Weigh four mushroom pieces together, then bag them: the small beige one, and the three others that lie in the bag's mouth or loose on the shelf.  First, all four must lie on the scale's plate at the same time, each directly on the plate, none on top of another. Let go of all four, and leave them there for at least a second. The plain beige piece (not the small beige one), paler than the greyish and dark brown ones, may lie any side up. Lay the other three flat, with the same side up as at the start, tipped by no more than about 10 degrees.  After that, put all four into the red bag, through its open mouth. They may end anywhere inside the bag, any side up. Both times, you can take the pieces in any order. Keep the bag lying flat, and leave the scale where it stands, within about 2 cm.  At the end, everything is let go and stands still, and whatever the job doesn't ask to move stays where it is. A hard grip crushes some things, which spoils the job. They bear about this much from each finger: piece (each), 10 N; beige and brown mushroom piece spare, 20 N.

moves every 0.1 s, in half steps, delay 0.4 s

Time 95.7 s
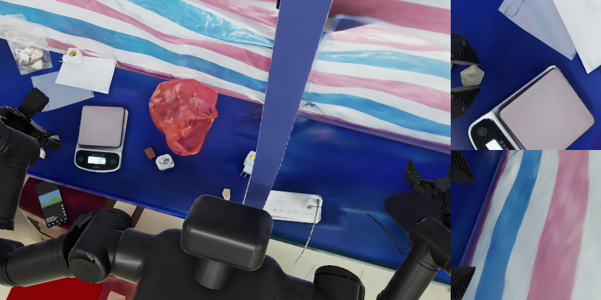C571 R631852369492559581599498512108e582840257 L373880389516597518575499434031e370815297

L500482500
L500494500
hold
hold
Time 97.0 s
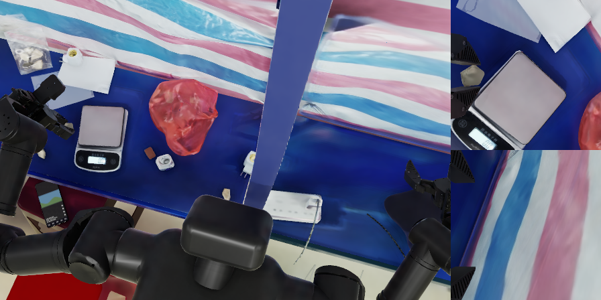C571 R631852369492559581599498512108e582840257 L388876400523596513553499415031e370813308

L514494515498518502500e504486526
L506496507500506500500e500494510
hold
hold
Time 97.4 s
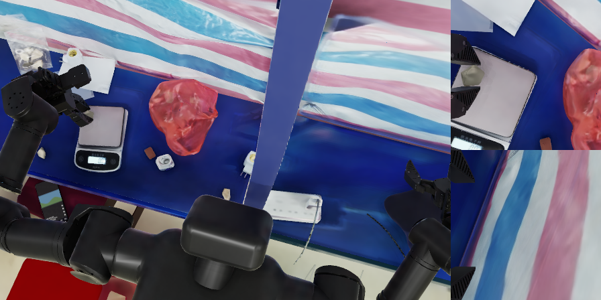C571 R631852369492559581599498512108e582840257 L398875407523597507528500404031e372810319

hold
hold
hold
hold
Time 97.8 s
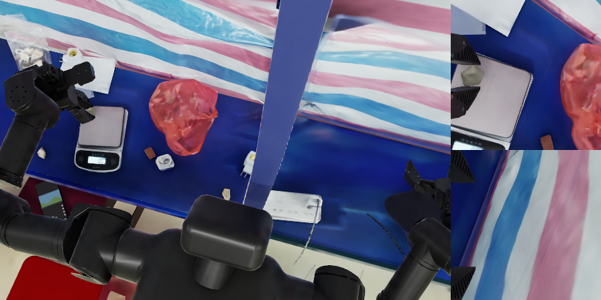C571 R631852369492559581599498512108e582840257 L399874408524597506525500403031e372809322

L500506500
L500514500
L502520500
L502520500
L500510500
L500510500
L500512500
L500510498500500500509e496494501
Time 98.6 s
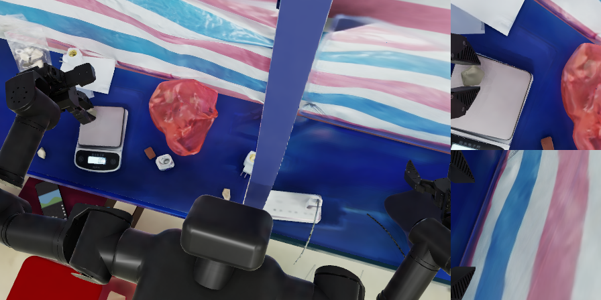C571 R631852369492559581599498512108e582840257 L399877408524597506525500403031e372810322

L500504500500500500509e496490501
L498490498498502502508
L502480498
L502470500500500500508
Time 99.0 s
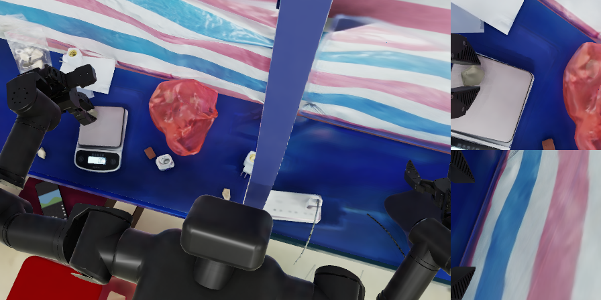C571 R631852369492559581599498512108e582840257 L399879408524597507525500403032e372810322

L500470500500500500507
L500484500500500500505
L500496500
L502502498
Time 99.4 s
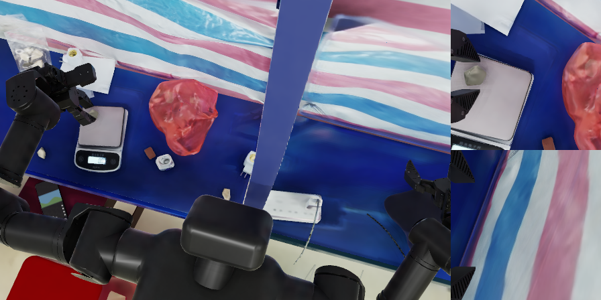C571 R631852369492559581599498512108e582840257 L399875408523597506525500403041e371808322

hold
L494504493e499502494
L480516482499502496500e496506482
L456528467e493510467
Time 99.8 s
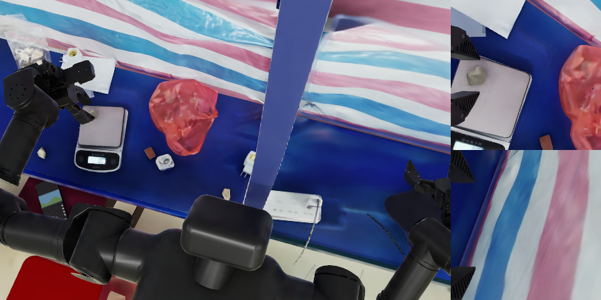C571 R631852369492559581599498512108e582840257 L399873409523597506525501403045e371807321

L428540452497500497500e488510454
L407540439e485504444
L391536426e483498434
L386526421e483492434
L391516424501498504500e485486440
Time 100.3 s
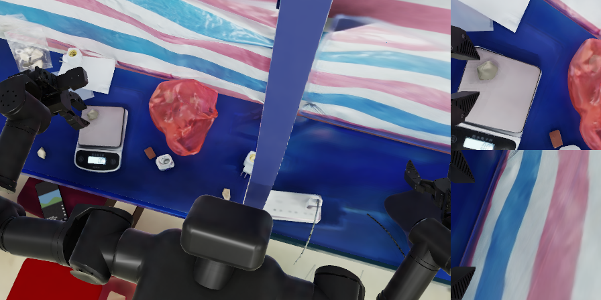C571 R631852369492559581599498512108e582840257 L391877403525597505522500403045e369808315

L410508436e487484452
L441502458e492488471
L473500481e497494488
L493500495
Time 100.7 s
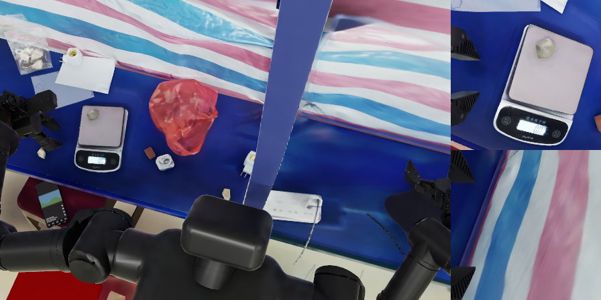C571 R631852369492559581599498512108e582840257 L370883388525597506522500403045e366807305

hold
hold
hold
L500510498500498502500
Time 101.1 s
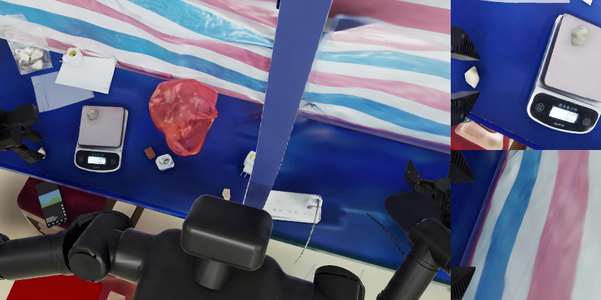C571 R631852369492559581599498512108e582840257 L363883383524597506523500403045e365805300

L500518498
L501522496
L500520498498498500500
L500520498500496500500
L500520500
L500518498500498500495
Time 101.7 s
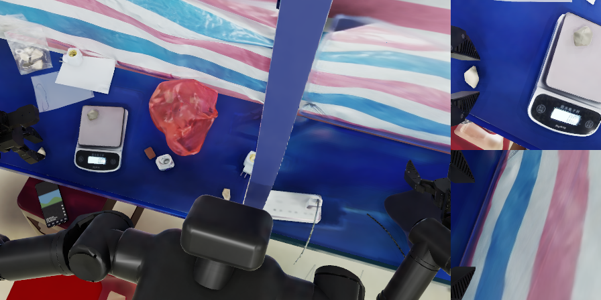C571 R631852369492559581599498512108e582840257 L363885383523597506524501403045e365806300

L500516500498498500495
L500510500500500500494
L500504500500500500494
L500500500500500500494
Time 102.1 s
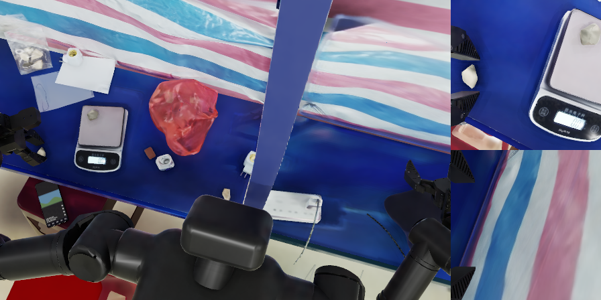C571 R631852369492559581599498512108e582840257 L363889383523597507526501403044e366807300

L500500500500500500494
L500500500500500500495
hold
L500488500
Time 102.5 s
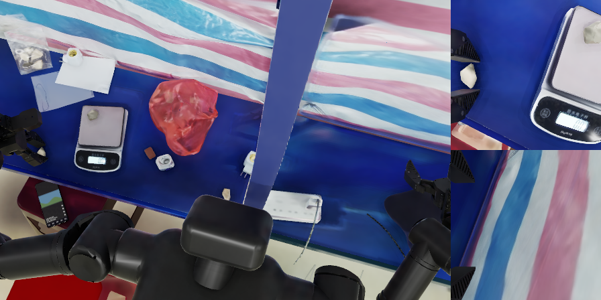C571 R631852369492559581599498512108e582840257 L363890383523597506526500403037e366807300

L500476500
L500470500500500500507
L500472500
L498472500
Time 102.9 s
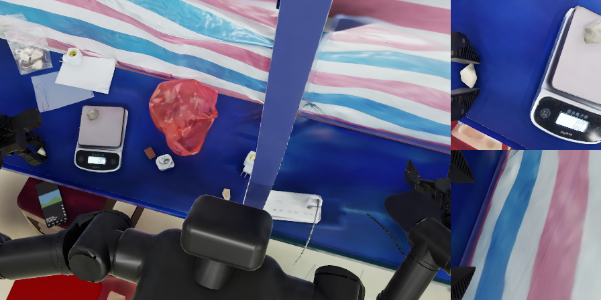C571 R631852369492559581599498512108e582840257 L363890383523597506526500403036e366807300

L498472500
L500472500
L500472498
L500470498
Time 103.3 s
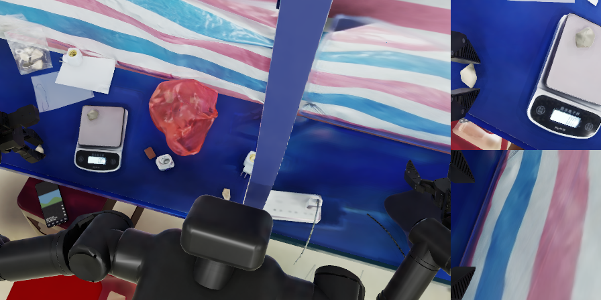C571 R631852369492559581599498512108e582840257 L363884383523597506526500403036e365806299

L500470500
L500472500
L500472498e493480495
L500484498e493482497
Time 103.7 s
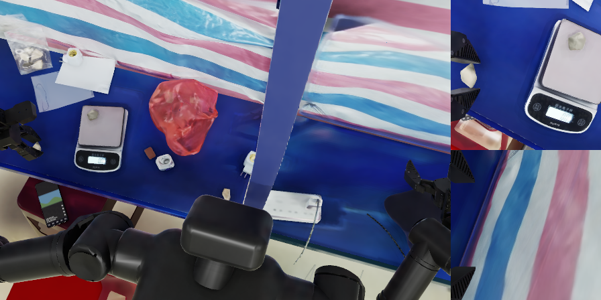C571 R631852369492559581599498512108e582840257 L363878383523597506526500403036e365805298

L498494500
hold
hold
hold
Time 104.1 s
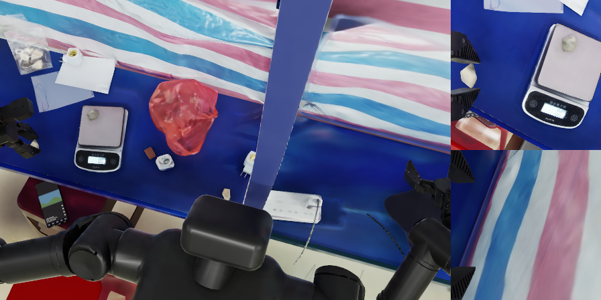C571 R631852369492559581599498512108e582840257 L363873383523597507526500403036e364803297

L506500507e501500504
L521500520502498498500e502504510
L545502537505494493500e504508518
L567504553506492490500e506512525
L583504561506492490500e508514535
L597500567504490489500e511514543
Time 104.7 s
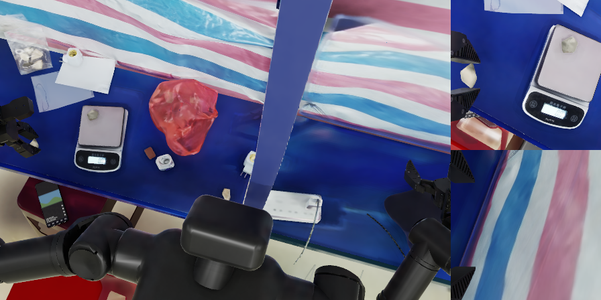C571 R631852369492559581599498512108e582840257 L364873384524597507527500404036e364803299

L605496565502488489500e512512546
L606494561503488493500e513508548
L604492553501488496500e513504548
L597492542500488498500e513500548
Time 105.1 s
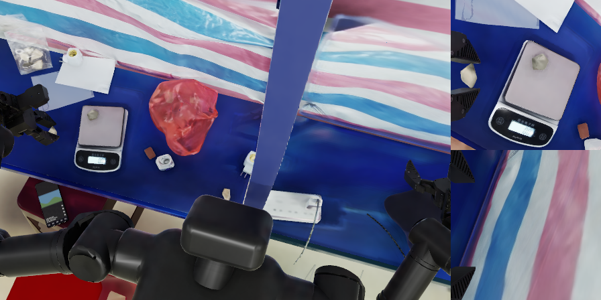C571 R631852369492559581599498512108e582840257 L380874396530595513535501406036e365805305

L585490530498490500500e512494546
L571492517495490503500e512492544
L555492508495490507500e511488541
L543492501496490509500e508486535
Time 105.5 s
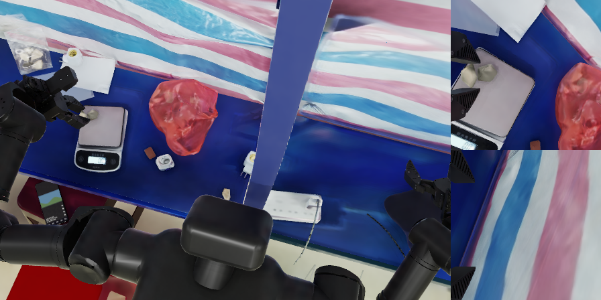C571 R631852369492559581599498512108e582840257 L400873407532593517545500411036e368806314

L530494495494492511500e506486529
L519496494494494510500e506488525
L513496493497496507500e503492516
L505498495499498504500e502496508
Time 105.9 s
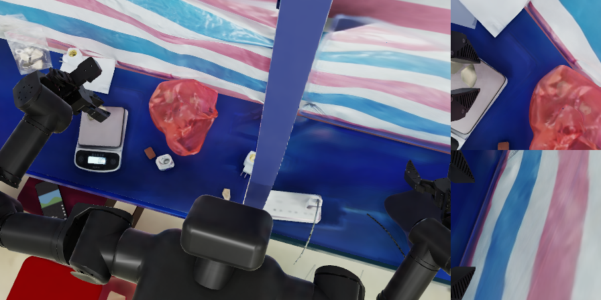C571 R631852369492559581599498512108e582840257 L411871409526595516553499415036e370804322

L503498497e501498504
hold
hold
hold
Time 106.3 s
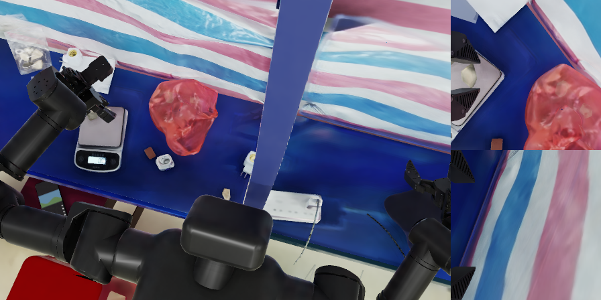C571 R631852369492559581599498512108e582840257 L414871408520597514556500417036e371802326

hold
L500510500
L500520500
L500528500
L500530500
L500518500
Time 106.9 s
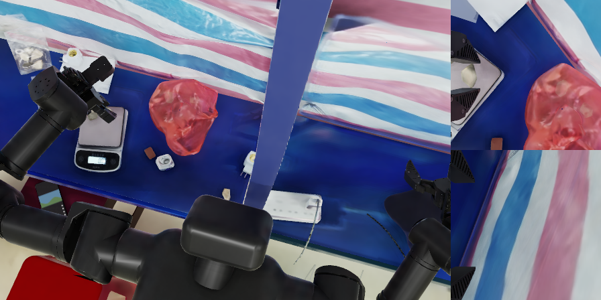C571 R631852369492559581599498512108e582840257 L414871408520597514556500417036e371803326

L498516498
L498520500
L498518500
L500514500
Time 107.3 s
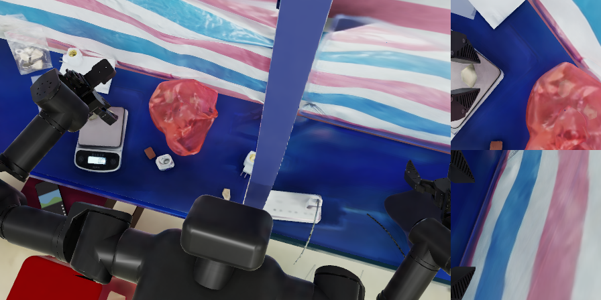C571 R631852369492559581599498512108e582840257 L414876408520597513556500417036e372805326

L498514500
L500512500500498500514
L498506500500498502509
L498492500500500502506
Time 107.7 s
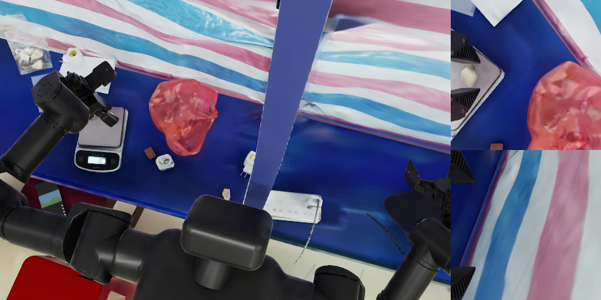C571 R631852369492559581599498512108e582840257 L414878408520597513556500417036e372806325

L500480502
L500476502
L500474502
L500474502500500498495
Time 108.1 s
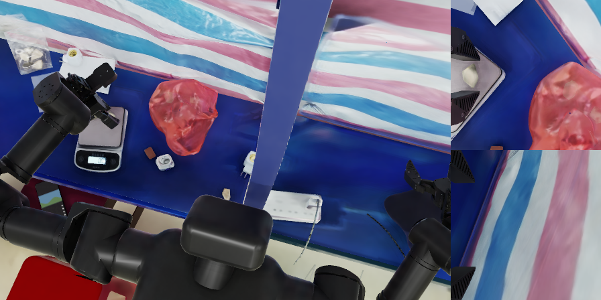C571 R631852369492559581599498512108e582840257 L414879407520597513556500417044e372806325

L501474504502500500495
L500484502502500500494
L500494502500500500494
L500500500500500500494
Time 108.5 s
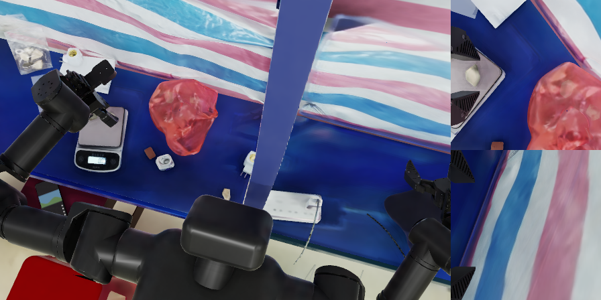C571 R631852369492559581599498512108e582840257 L414874407520597513556500417043e371804326

L498500500500500500495
hold
hold
hold
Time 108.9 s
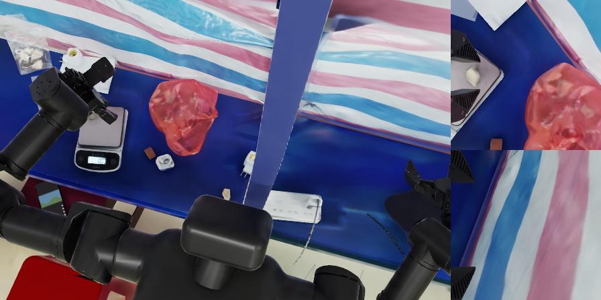C571 R631852369492559581599498512108e582840257 L414872408520597514556500417036e371803326

hold
L506502501500502500500e502502502
L525506501502508498500e505508503
L555512500503520493500e510516506
L584516498504530489500e517522511
L607518493505540487500e522528516
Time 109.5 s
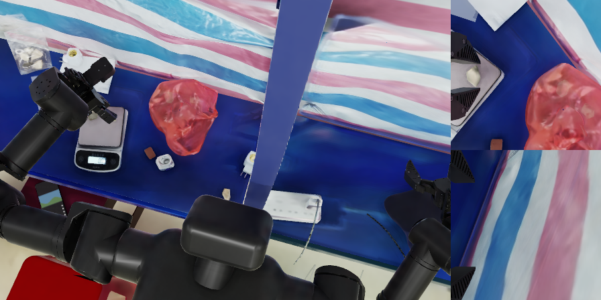C571 R631852369492559581599498512108e582840257 L414872408520597514556500417034e371804326

L628518484505548487500e527530521
L645516470507556486500e535532527
L658512457509566486500e540532532
L665508441507572486500e545528537
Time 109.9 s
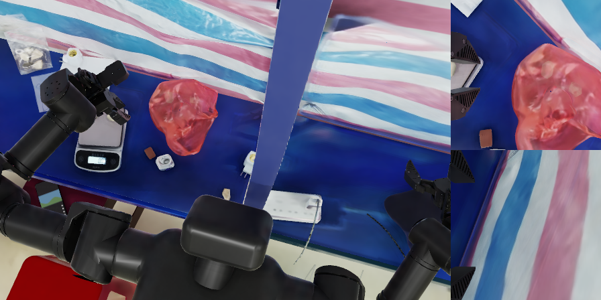C571 R631852369492559581599498512108e582840257 L430875408529595512538500407034e374807329

L662504425510576488500e550524542
L650500411512580491500e551520544
L635500396513584495500e555514545
L613502391514586497500e556508547
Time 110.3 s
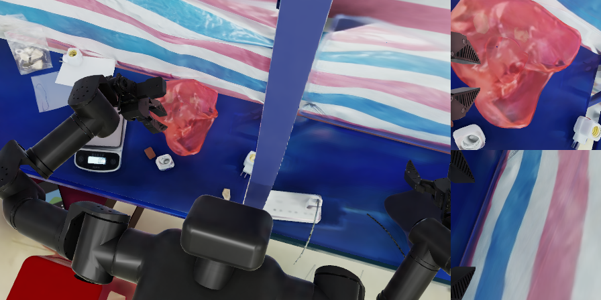C571 R631852369492559581599498512108e582840257 L461877399541591500492504400034e382813334

L586504391515584501500e555502545
L561508398515580505500e553498544
L541512409516576507500e550492540
L520514424514568507500e545490535
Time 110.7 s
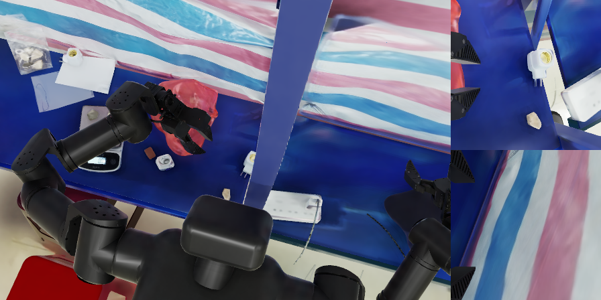C571 R631852369492559581599498512108e582840257 L488878379541590484437514423034e392816343

L505514439512558508500e537488529
L496514456512548508500e530488524
L495510470510534508500e522490518
L497506484505520505500e515494511
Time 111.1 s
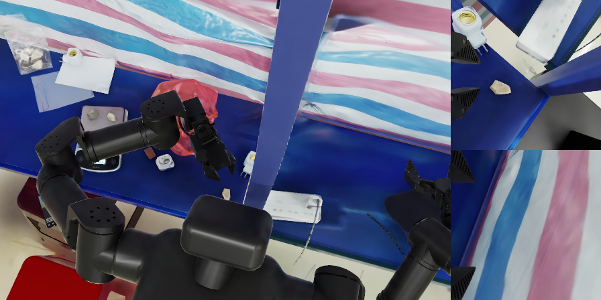C571 R631852369492559581599498512108e582840257 L497880359525593475406517469034e402815351

L501500494502508502500e505498505
hold
hold
hold
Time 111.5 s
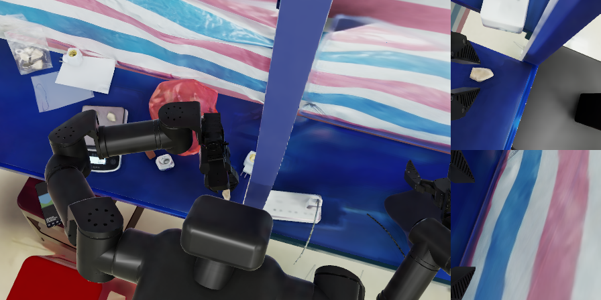C571 R631852369492559581599498512108e582840257 L496882353515596476401514495034e407814355

hold
L505502493501498494500
L508504488501496487500
L507506486499494486500
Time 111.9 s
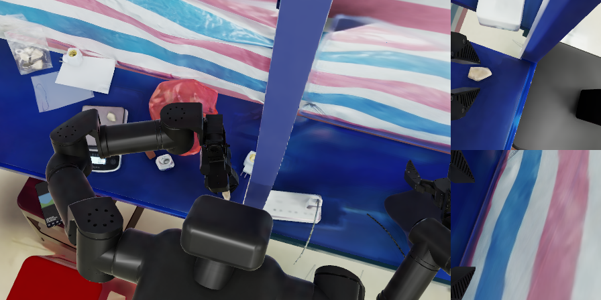C571 R631852369492559581599498512108e582840257 L496882353514596476401513496034e406814355

L509506486499494486500
L504514491500496492500
L499520496
L498522498
L500524500
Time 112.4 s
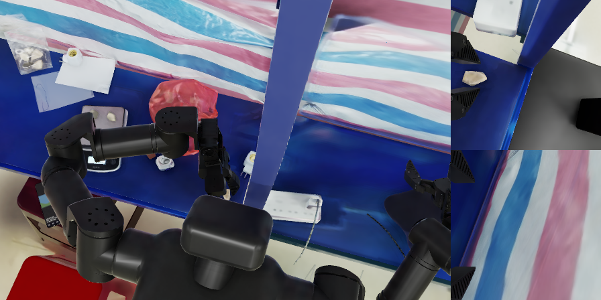C571 R631852369492559581599498512108e582840257 L498883350524594477403523492034e404814353

L502522498500500500495
L500518498500500500495
L500510498498500500494
L500504498498500500494
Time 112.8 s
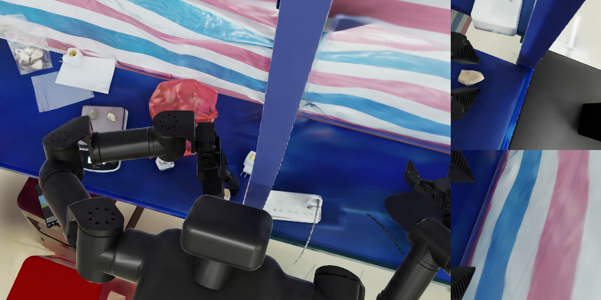C571 R631852369492559581599498512108e582840257 L498887350525594478403524492034e402815351

L502502498500500500494
L500502498500500500494
L500500498500500500494
L500500498498500500495
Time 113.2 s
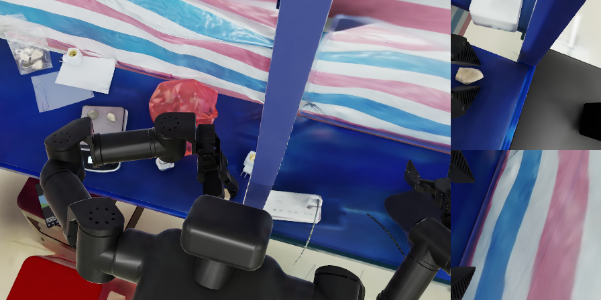C571 R631852369492559581599498512108e582840257 L498889350525594478403524492028e403816351

L500490498
L500480500
L502470502
L501470504502500498507
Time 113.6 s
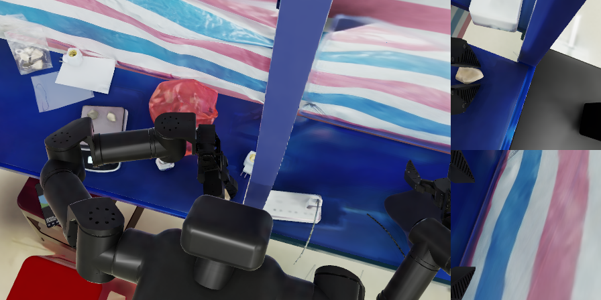C571 R631852369492559581599498512108e582840257 L498889350525594477403523492023e403816351

L499472504
L499472504
L501470504
L501470504
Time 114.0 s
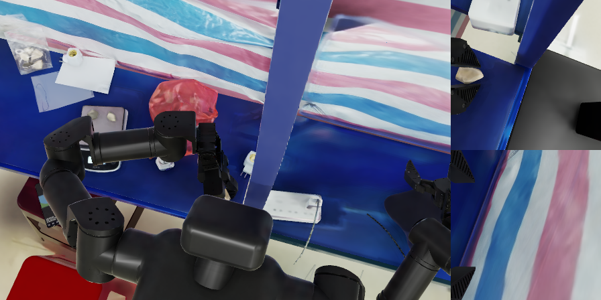C571 R631852369492559581599498512108e582840257 L498885349525594477403524492023e403815352

L499472504
L499472504
L499470504
L499470504
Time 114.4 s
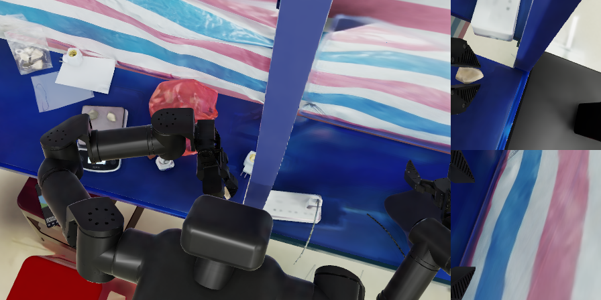C571 R631852369492559581599498512108e582840257 L498879349525594477403524492023e402813352

L500482502
L500494502
hold
hold
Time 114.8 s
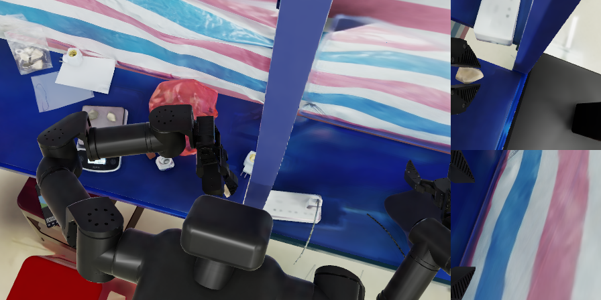C571 R631852369492559581599498512108e582840257 L498874350525594477403524492023e401812353

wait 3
L487504513501496504500e494492501
L450514544502490510500e474470502
L400526584504480518500e449442499
L350530619507466523500e428418487
L309520639507452523500e411404468
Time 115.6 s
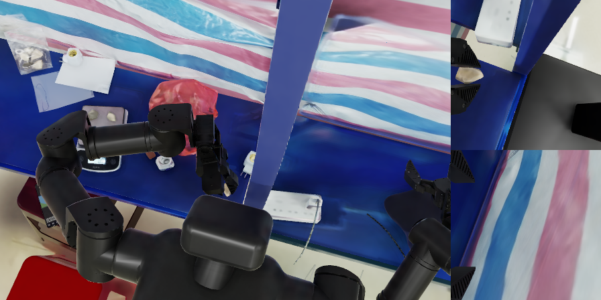C571 R631852369492559581599498512108e582840257 L497873351525594478403523491023e399809353

L277504642506440517500e403404444
L260488629508430508500e402416417
L260478600508426498500e410438397
L281478565508426488500e424464388
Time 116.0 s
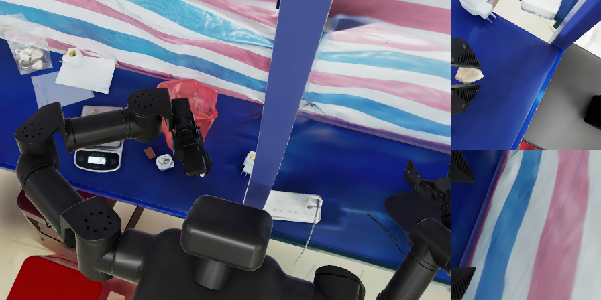C571 R631852369492559581599498512108e582840257 L469878372516598485405511470023e387796348

L314486537508430482500e440488388
L354496514506440480500e460504402
L398504500504454483500e475518424
L449506499503472487500e488518454
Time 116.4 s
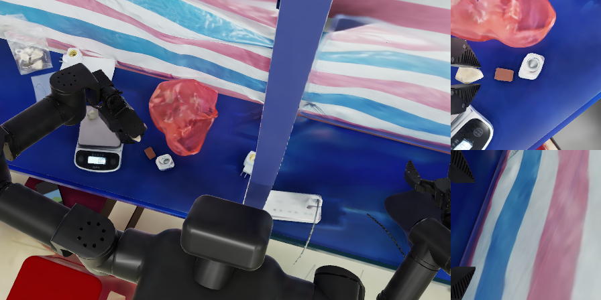C571 R631852369492559581599498512108e582840257 L422875393521598499432514428023e369784331

L484502502503490493500e496508482
hold
hold
hold
